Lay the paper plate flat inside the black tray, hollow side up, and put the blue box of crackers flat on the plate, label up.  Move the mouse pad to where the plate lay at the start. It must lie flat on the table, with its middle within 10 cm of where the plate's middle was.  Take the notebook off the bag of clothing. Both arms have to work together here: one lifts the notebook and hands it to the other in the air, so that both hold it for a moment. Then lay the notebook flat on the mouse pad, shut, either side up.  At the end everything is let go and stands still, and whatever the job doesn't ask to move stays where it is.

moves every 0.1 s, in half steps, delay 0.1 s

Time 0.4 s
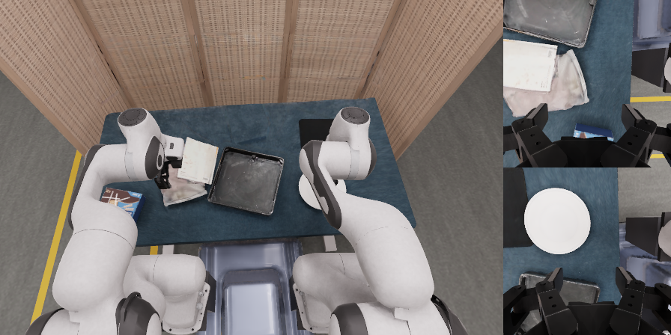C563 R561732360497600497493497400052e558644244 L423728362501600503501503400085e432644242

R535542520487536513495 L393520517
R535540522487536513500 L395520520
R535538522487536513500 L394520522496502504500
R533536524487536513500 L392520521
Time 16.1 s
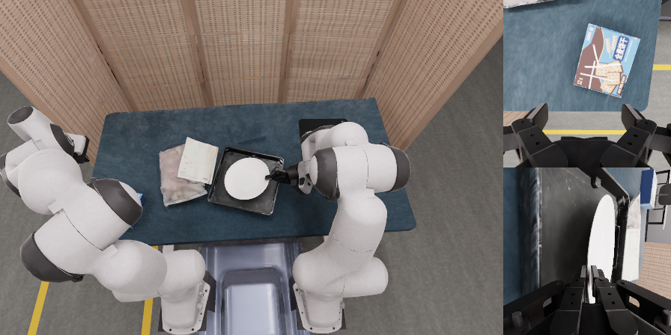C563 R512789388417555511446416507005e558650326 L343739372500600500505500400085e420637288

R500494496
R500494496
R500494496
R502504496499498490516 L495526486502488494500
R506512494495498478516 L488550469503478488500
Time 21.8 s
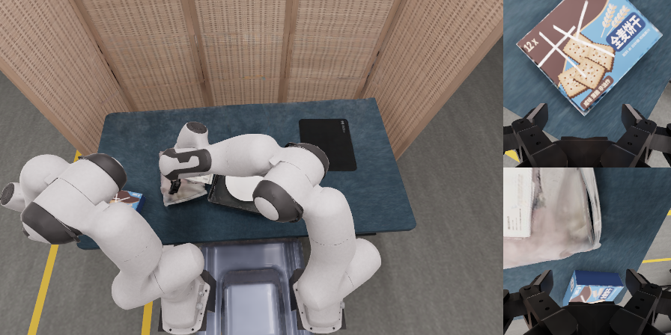C563 R411771372456587478517484403085e520660323 L333783347523596515555499416085e405647309

R424526505512466495500
R418528505514464495500
R414528505516460493500
R424528505514464493500
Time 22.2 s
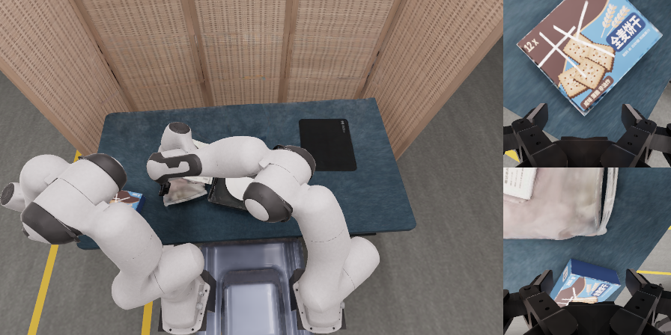C563 R399772371460589478533492406085e513666325 L333783347523596515555499416085e405647309

R418532505514466493500
R417536507514466493500
R419538507514468493500
R439534510510476495500
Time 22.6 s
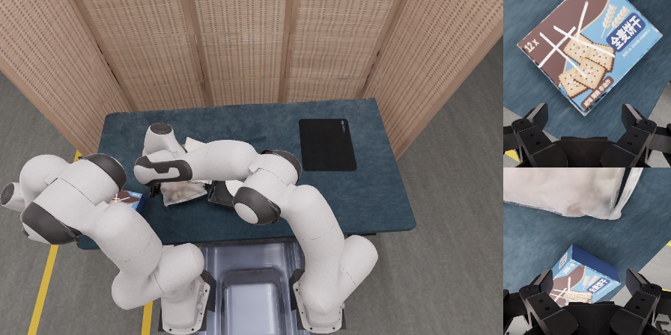C563 R389772370463590478546497411085e507673326 L333783347523596515555499416085e405647308

R451542511508484495500
R461546512506490492500
R467546512504492492500
R471544508504494492500
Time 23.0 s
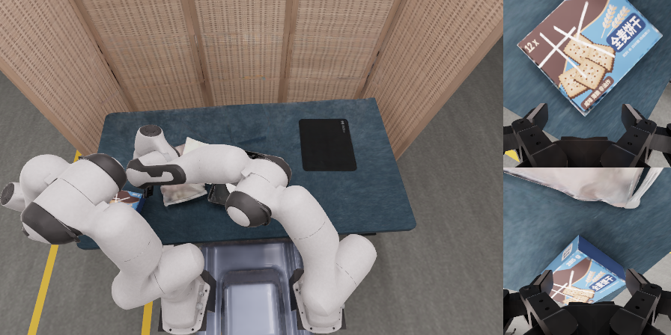C563 R382776370464591478552500415085e502681327 L333783347523596515555499416085e405647309

R474540506504494492500
R478538507504494492500
R480534505504496492500
R482534505504496492500
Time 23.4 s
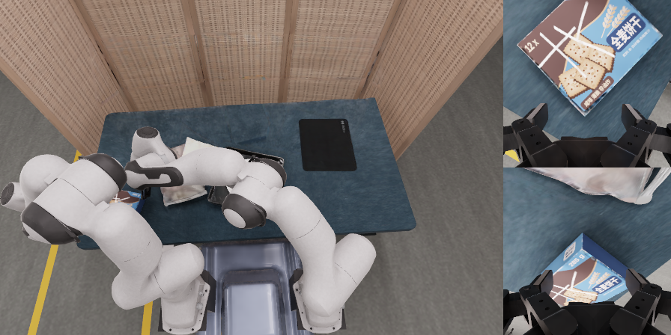C563 R378779370464590477553500415085e499686327 L333783347523596515555499416085e405647309

R484534505504496492500
R488530505505496490500
R492526505505496490500
R496524506505498490500
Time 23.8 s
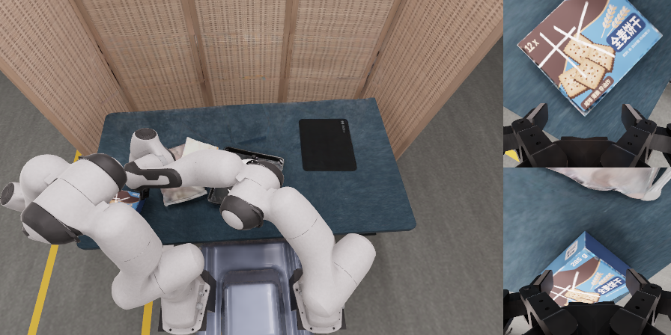C563 R377780370464590477554500416085e498688327 L333783347523596515555499416085e405647309

R498520506504498492500
R500520504504498492500
R500520504505498490500
R498518502504498492500
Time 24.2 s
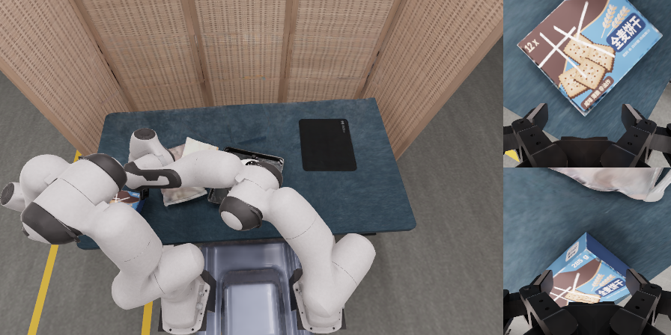C563 R377781370465591477554500416085e497690327 L333783347523596515555499416085e405647309

R494510502
R496504502
R498498504
R502496504
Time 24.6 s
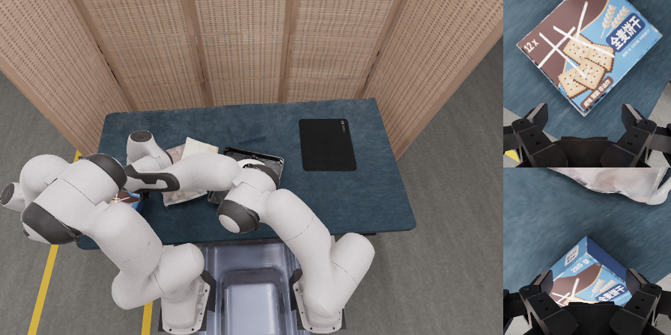C563 R376783370468592479555500416085e496692326 L333783347523596515555499416085e405647309

R504496502
hold
hold
hold
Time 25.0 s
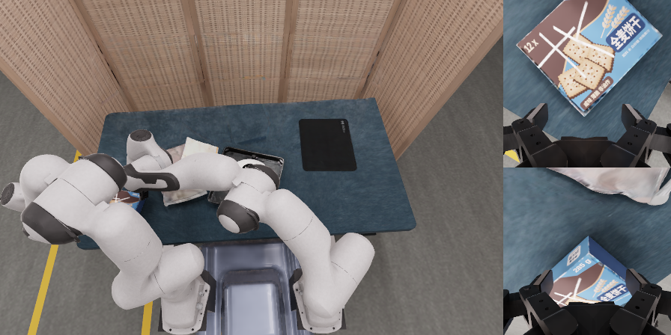C563 R376783371468592479555500416085e495693326 L333783347524596515555499416085e405647309

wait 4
R500524498 L502522502
R500542498 L504540504
R498546498 L502546504
R494550500 L500556508
R488544503 L493558510
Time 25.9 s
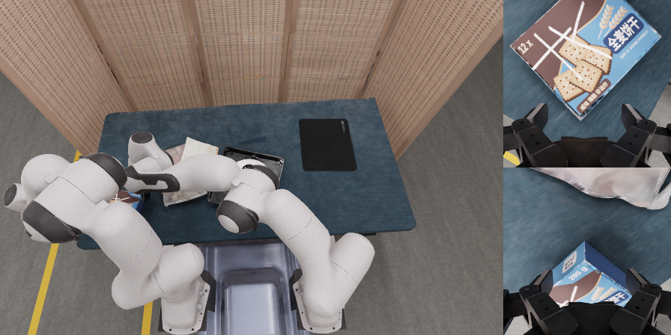C563 R377787369469593478555498416085e495694326 L335785347525596514555498416085e405648310

R484538507 L491556509
R479532509504500506500 L490550507
R477526511504500506500 L488544507
R475522510505500508500 L486538507
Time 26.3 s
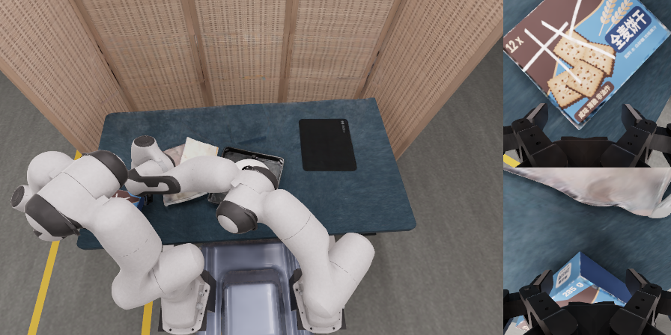C563 R378793369471593476554496416085e495697327 L336792347525596513554498416085e403650313

R473522508505498508500 L487536509
R472522506505498508500 L487536511
R472520504506498506500 L487534511
R472516506505498508500 L487530509
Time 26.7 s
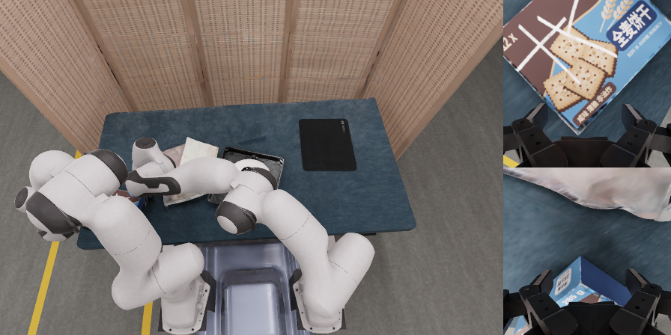C563 R378796369471593477554496416085e494698327 L337794347524596513555498416085e403651315

R473510508505498508500 L487526509
R475506510505498508460 L487522509504500502460
R477504511506498506460 L487520509504500502460
R477502511506498506461 L488520507504500502461
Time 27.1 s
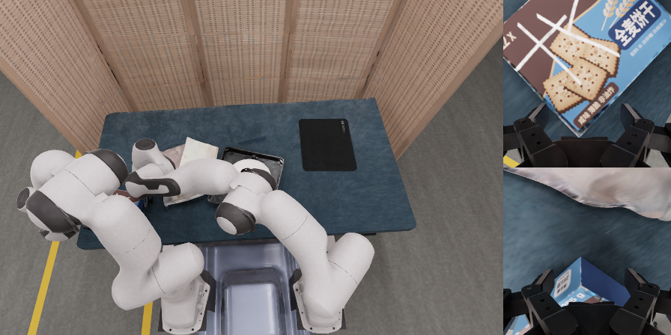C563 R377797368470593477554496416072e493700327 L336795348523596514555499416073e402652315

R479504509506498506471 L492520503502500500470
R482504507504498506481 L496518502500500500479
R488506503502500504491 L504514506500500498489
R492506500 L511512511
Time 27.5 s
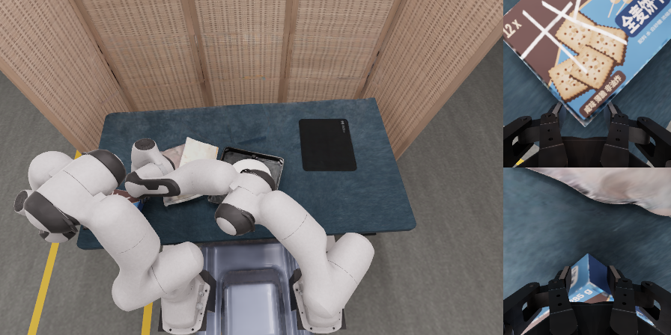C563 R375797370468592478555499416043e493701327 L333796347522596516555501417043e400653316

R494504498 L513510513
R494502498 L513506511
R494502498 L513502511
R494502498 L513500511
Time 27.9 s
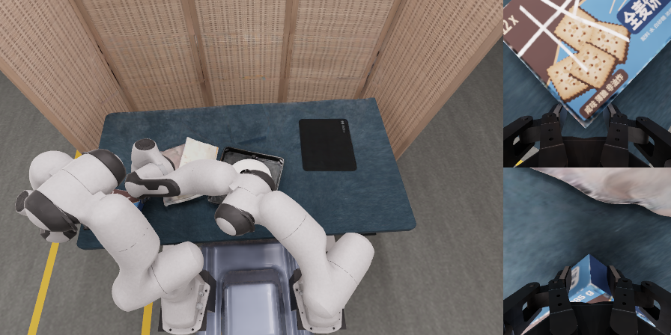C563 R375797370468592478555499416043e493702327 L333797347522596515555500416043e400653317

R494502498 L511498511
R494502498 L511498511
R494502498 L511498511
R494502498 L511498511
R494502498 L511498511
R494502498 L511498511
R494502498 L511498511
R494502498 L511498511
R494502498 L511498511
R494500498 L511496511
R494500498 L511496511
R494500498 L511496511
R494500498 L511496511
R494500498 L511496511
R494500498 L511496511
R494500498 L511496511
R494480496 L513478511
R492458496 L513458511
R492428496 L515428511
R492400494 L515400511
R497376490 L518374507
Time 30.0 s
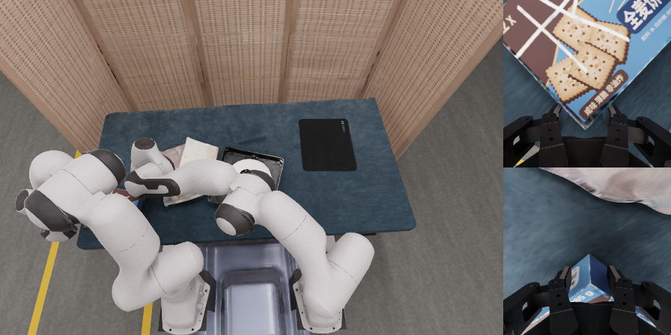C563 R374794371467592479555501416043e493700327 L332795348521597515554501416043e401652315

R503364484 L524358503
R507390482 L528386498500498494500
R511424479494502496500 L532418496500498494500
R515458479494502494500 L537452492498498494500
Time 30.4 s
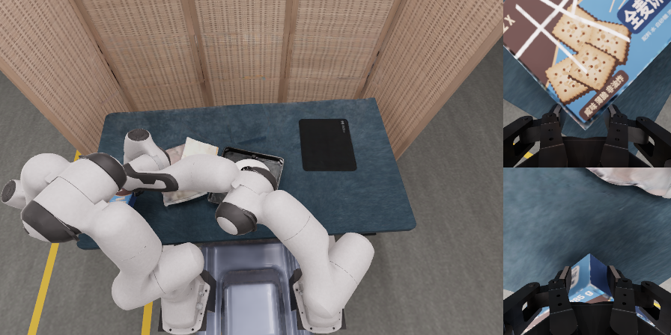C563 R372781372466592481555503417043e494696326 L331782350520597516554502416043e405647309

R517478477494502494500 L539472490497498492500
R517484477492502494500 L539478490497498492500
R515482477494502494500 L537476492497498492500
R511478481494502496500 L532474496498498494500
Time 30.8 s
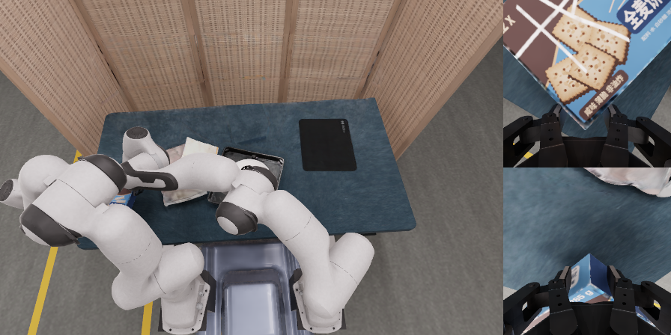C563 R373780372467592480556502417043e494694326 L332781349521597515554501416043e406646307

R509478483 L530474498
R507476482 L528474498
R507476482 L528474498
R507476482 L528474498
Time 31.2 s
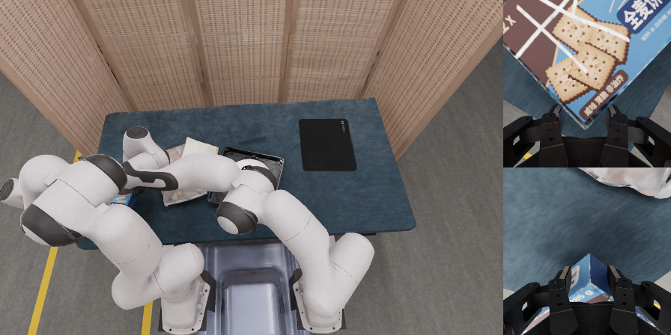C563 R373780372467592479556501417043e495694326 L332780349521597514554501416043e406646307

R507476482 L528474498
R507476482 L528474498
R507476482 L528474498
R507476482 L528474498
R507476482 L528474498
R507476482 L528474498
R507476482 L526474498
R507476482 L526476498
R507476482 L526476498
R527468488 L548466503
R549460493 L570458508
R574454499 L595452514
R592448502 L613450519
R580452495 L601454512
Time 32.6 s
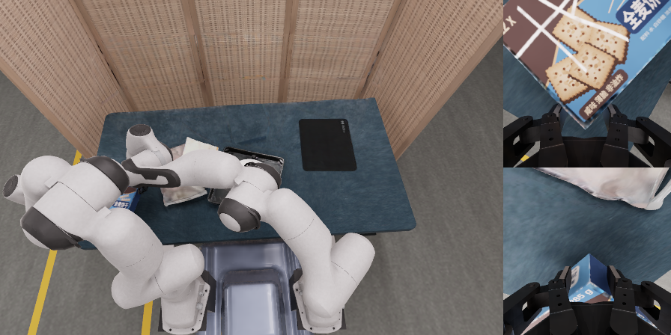C563 R379778374469593479555500417043e497690327 L338778351522597513554499416043e409644304

R583456491494502504500 L604458510
R587460487494502504500 L606462511502498498500
R573466484494502506500 L592468508
R581470487496502506500 L597470512
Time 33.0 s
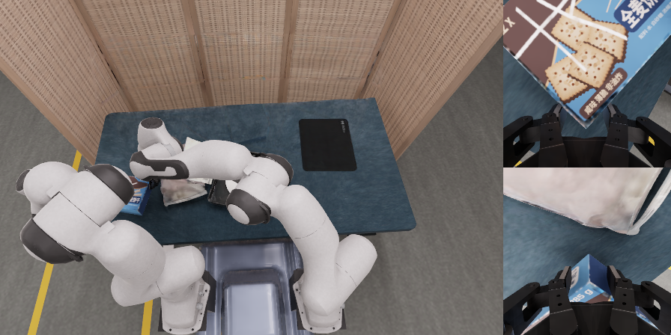C563 R392775377471593479556498417043e505679328 L351775353524596512554497416043e414640296

R587472487496502506500 L603472514
R589474487496502506500 L605474517
R595474490496502506500 L613476519
R599476490496502506500 L615478519
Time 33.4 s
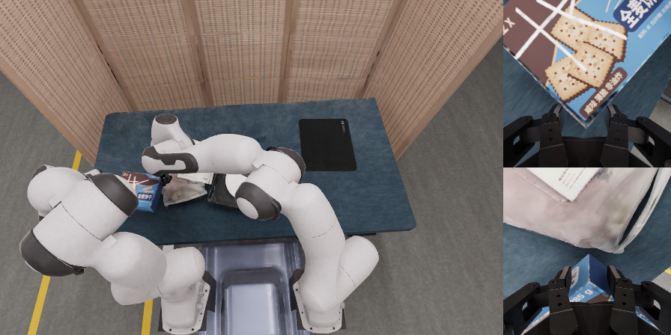C563 R404774380471593478556498417043e512671329 L364774356524596512554497416043e418638290

R595478490496502506500 L613480519
R597478488498504506500 L613480519
R595478488498504506500 L611480519
R593478486498504506500 L607480517
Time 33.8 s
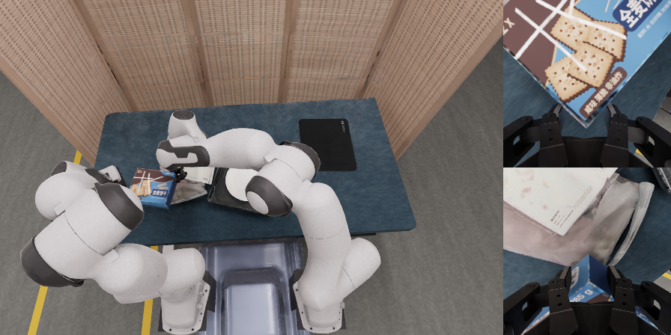C563 R417774383471593478556497417043e518665328 L376774359524596512555497416043e421637285

R593478486498502506500 L609480519
R595480486498502506500 L611480519
R591480486498502506500 L607480521
R593482488498504506500 L607480521
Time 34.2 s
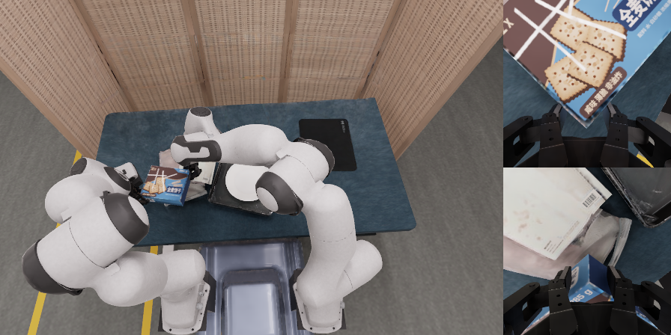C563 R431773386471593477556497417043e525660327 L390774361524596511554496416043e424636281

R593482488498504506500 L607480523
R589482487498504506500 L605480525506498500500
R591482488498504506500 L607480527506496500500
R593484488 L608480529506496498500
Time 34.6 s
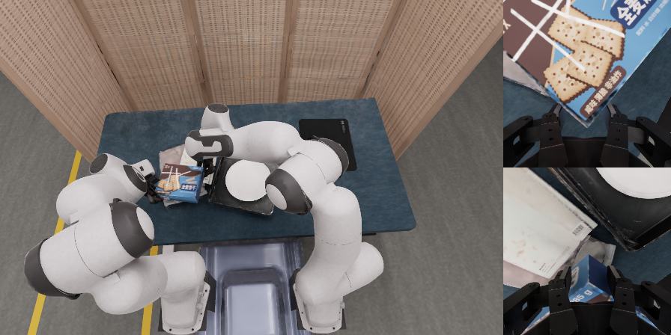C563 R446773390470593477556497417043e532655326 L406774364524597510553496415043e427636278

R591484486 L604480528508496498500
R591484486 L606480529508496498500
R593484484 L606480529508496500500
R589486483 L604478530508496500500
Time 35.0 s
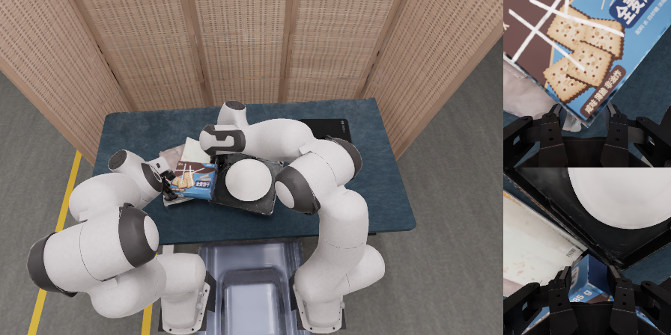C563 R460773393470593478555499417043e537652324 L420774367524597510553495415043e429636277

R593486482 L604478530508496500500
R593486482 L606478533508496498500
R591486480494502502500 L602478534508494498500
R592486478494502502500 L602480536508494498500
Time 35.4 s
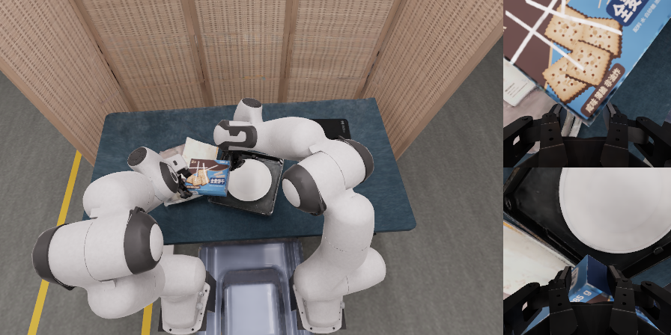C563 R472773397469593480555500417043e541650323 L433774369524597510553495415043e431636278

R592488476492502503500 L602484538508496500500
R584490473492500503500 L592488538508496500500
R586494473492500503500 L594492542506496500500
R588496473492502503500 L593496546506494498500
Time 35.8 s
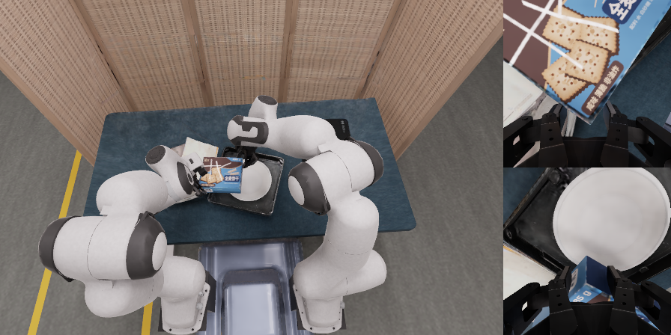C563 R487774400470593480555500417043e545649322 L448774370524597510553496415043e433636279

R570494468492502503500 L575494547506494498500
R574496471492502503500 L579496551508494498500
R578496471492502503500 L581498553508494500500
R568496468492502503500 L571496550508494500500
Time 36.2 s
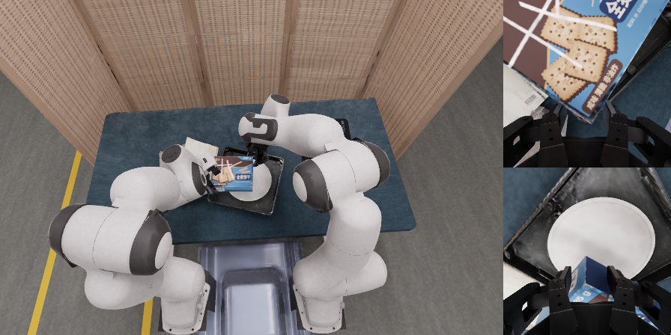C563 R497775402470593480555500417043e548649322 L458775372524597510553496415043e435636283

R564502468492502503500 L567504550506494498500
R556508465492500503500 L559508550506494498500
R548510465492500503500 L551510549508494498500
R538508464492500503500 L541506547508494498500
